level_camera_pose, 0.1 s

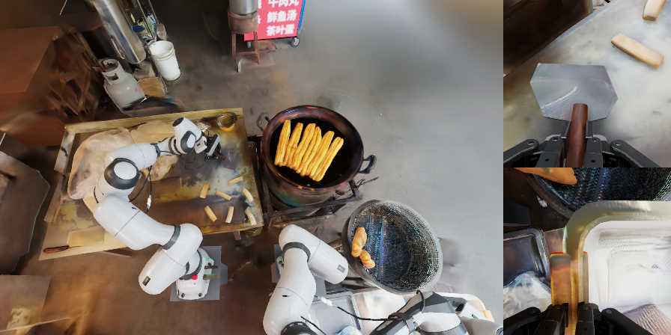R 629 963 -143, 12 99 -2, 99 -12 -7, 11. L -196 1152 680, 49 87 -6, -42 18 -89, 20. Camera 1335, 0 89 46, 100 0 0
R657741214512599498599488493011 L451788420549587494458518411020

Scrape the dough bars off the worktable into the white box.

R653734221513599500599487499000 L453783419541591489446514417000
